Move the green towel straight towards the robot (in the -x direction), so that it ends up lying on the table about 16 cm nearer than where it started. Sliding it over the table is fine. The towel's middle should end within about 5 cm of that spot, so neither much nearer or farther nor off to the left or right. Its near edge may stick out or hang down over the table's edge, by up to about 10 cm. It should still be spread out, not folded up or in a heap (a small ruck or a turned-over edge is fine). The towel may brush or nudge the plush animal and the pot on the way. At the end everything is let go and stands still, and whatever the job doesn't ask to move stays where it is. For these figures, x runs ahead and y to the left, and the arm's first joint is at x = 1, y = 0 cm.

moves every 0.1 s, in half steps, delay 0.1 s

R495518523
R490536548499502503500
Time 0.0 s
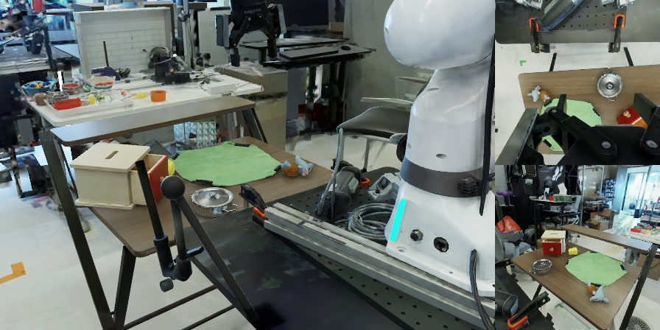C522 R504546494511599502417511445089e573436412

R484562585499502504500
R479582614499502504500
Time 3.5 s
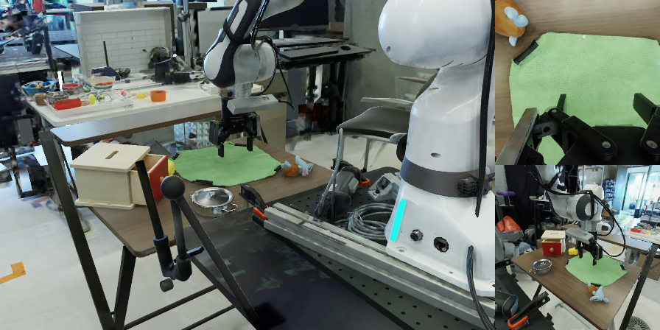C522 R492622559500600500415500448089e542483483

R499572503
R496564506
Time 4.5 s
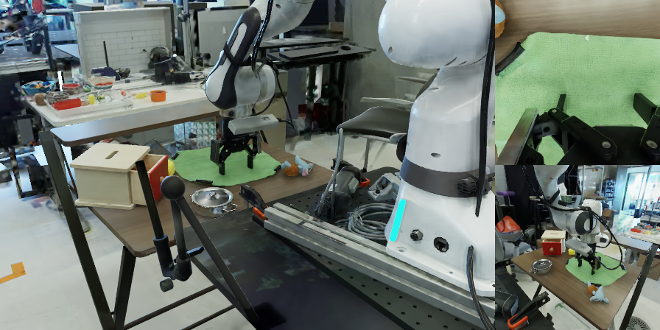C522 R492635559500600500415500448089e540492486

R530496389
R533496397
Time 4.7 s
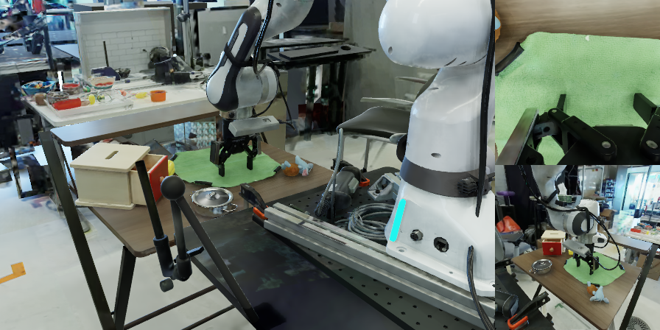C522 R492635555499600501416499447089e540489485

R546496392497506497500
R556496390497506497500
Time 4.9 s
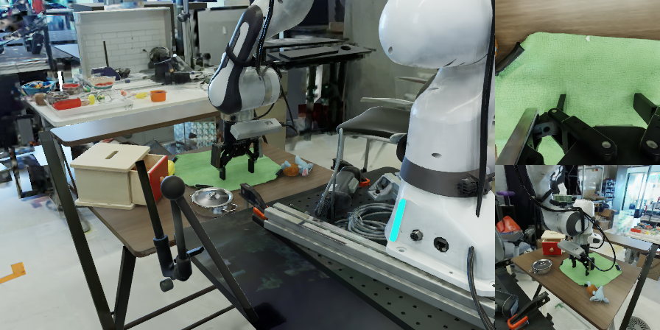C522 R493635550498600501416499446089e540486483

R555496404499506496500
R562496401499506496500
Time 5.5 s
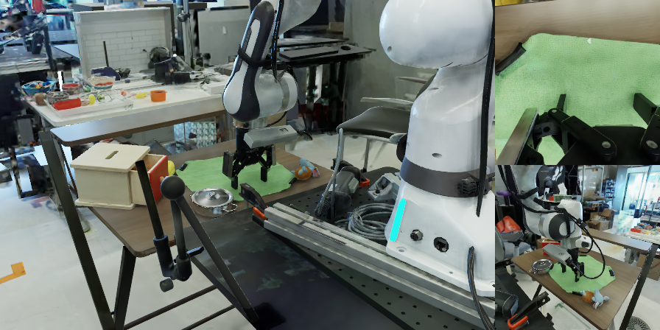C522 R502635535499600501416499446089e542478480

R560494413497506497500
R556494418497506497500
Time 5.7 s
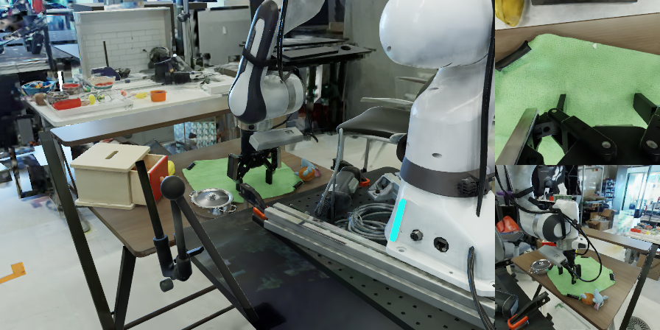C522 R505635530499600501416499446089e542476479

R542494434497506497500
R531492451499506498500
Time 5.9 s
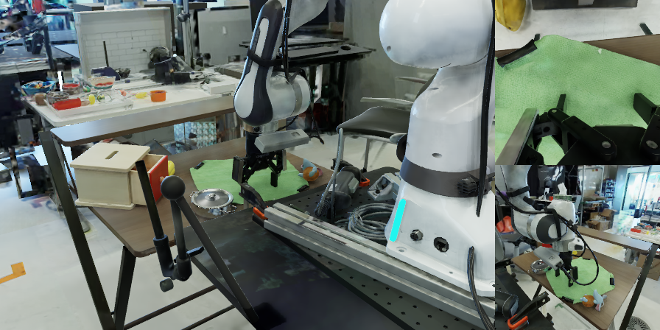C522 R508635526499600500416499446089e543474478

R521478463499506498500
R517464470499506498500
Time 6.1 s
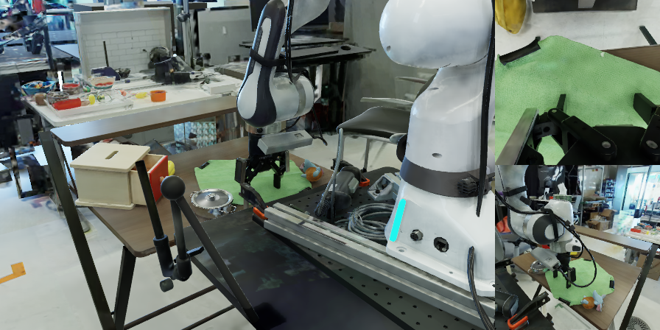C522 R509635524499600500416499446089e543474478

R516430473499506498500
R514396474499506498500
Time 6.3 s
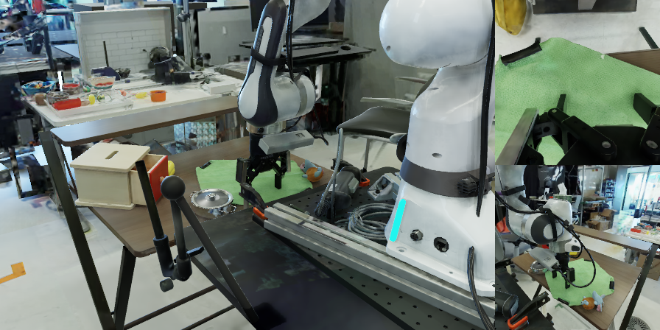C522 R510634524499600500416499446089e544472477

R518370468499506498500
R521356458497506499500
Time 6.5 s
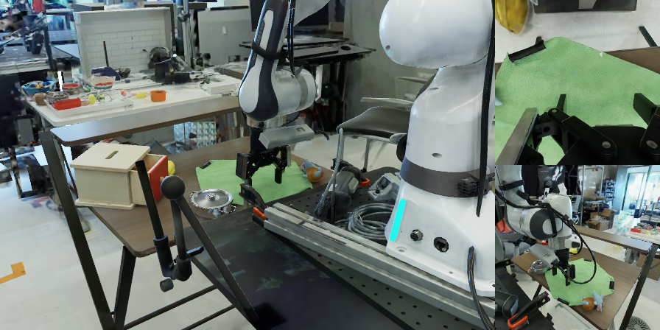C522 R510629524499600501416500446089e545469474

R524372453497508499500
R527394450495508498500
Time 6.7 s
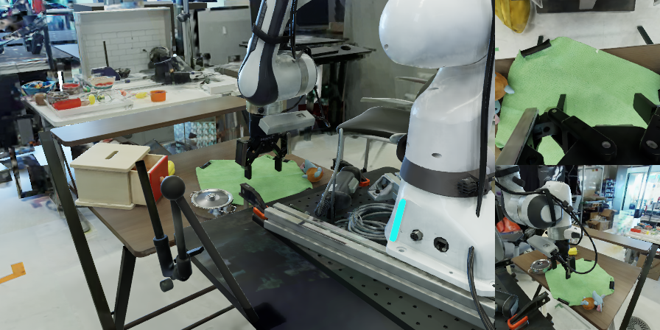C522 R510620524499600502416500445089e548462470

R525432453495508498500
R519460459496508499500
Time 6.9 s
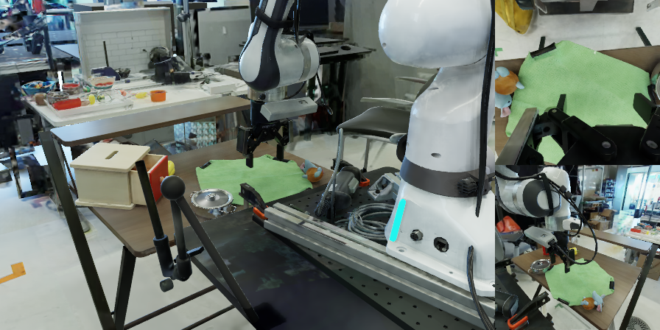C522 R511613523500600502416501445089e550457465

R513480466496508499500
R510488469496508499500
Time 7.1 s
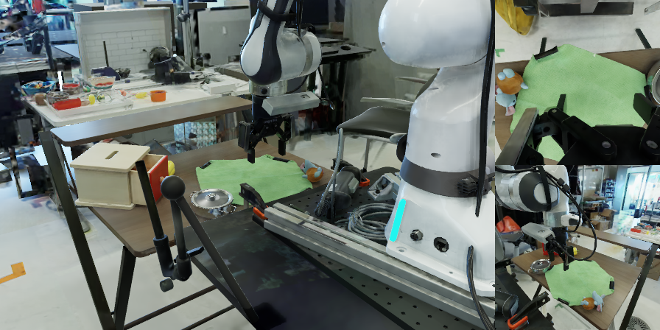C522 R512611521500600502416501445089e551455463

R508490474496508499500
R506488476496508499500
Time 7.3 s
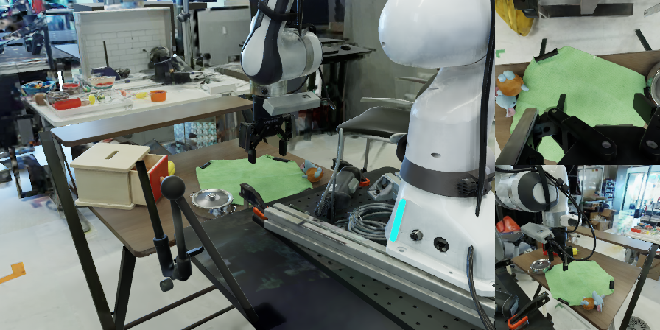C522 R512611521500600502416501446089e552455463

R505488479496506501500
R505488485
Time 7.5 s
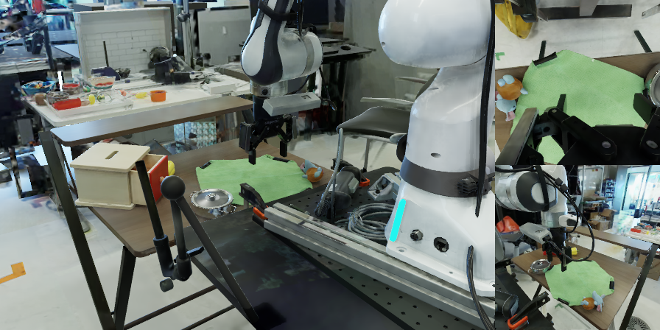C522 R513611519500600501415501447089e552454463

R504490492
R503494497
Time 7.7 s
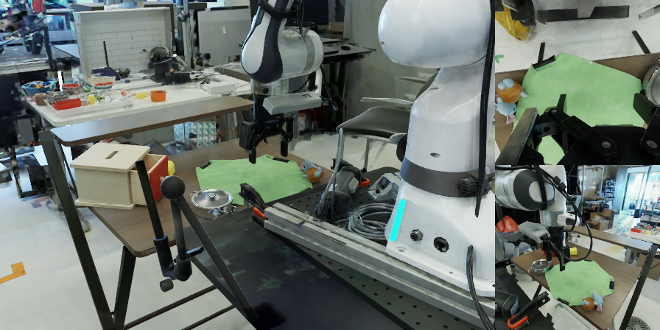C522 R513610518500600500415500448089e553453462

hold
hold
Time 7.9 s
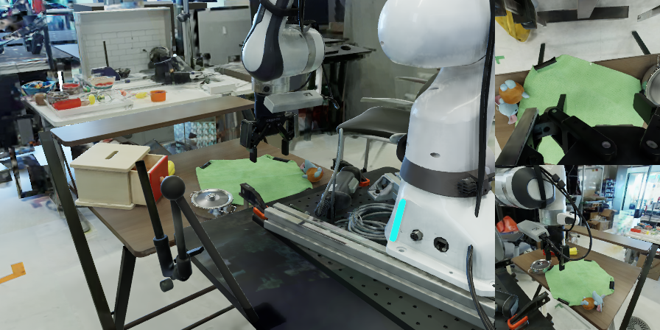C522 R513609518500600500414500448089e553453461

R498504501
R499504503
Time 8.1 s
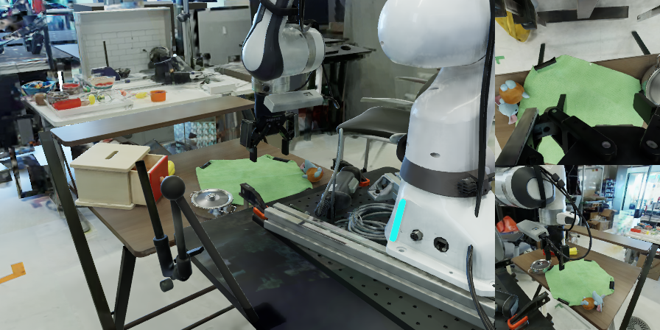C522 R513609518500600500414500448089e553453461

R499504503
R499504503
R499504503
R499504503
R499504503
R499504503
R499504503
R499504503
R499504503
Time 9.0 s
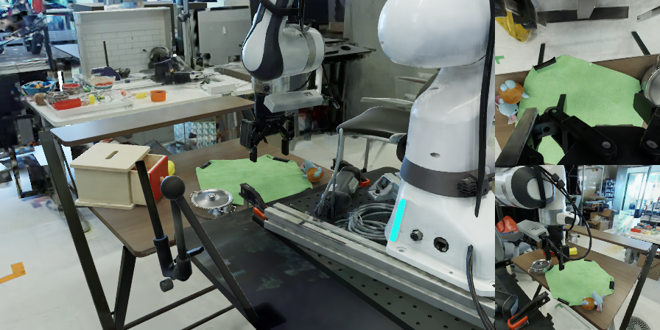C522 R513609517500600500414500448089e553453461

R499504503
R497502503
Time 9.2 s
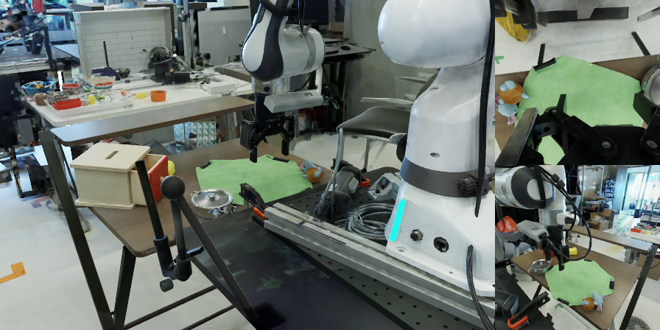C522 R513609517500600500415500448089e553453461

R498502505
R498500505
hold
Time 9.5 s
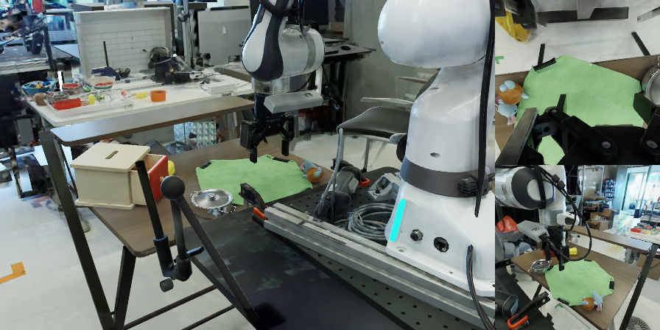C522 R513609518500600500415500448089e553453461

hold
hold
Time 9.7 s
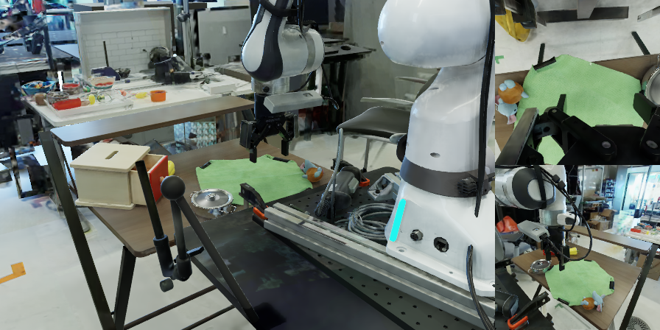C522 R513609518500600500415500448089e553453461

done
